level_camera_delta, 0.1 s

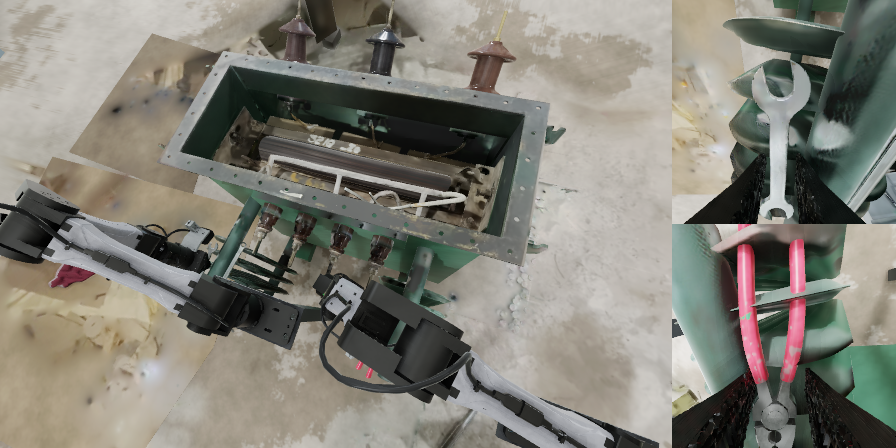R -22 841 -19, 28 92 -26, -76 38 52, 42. L -537 832 152, 1 100 -1, 95 -1 -32, 26. Camera 1461, -16 94 29, 99 16 0

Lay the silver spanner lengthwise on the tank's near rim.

R503500498500497499501 L498506501500501501499
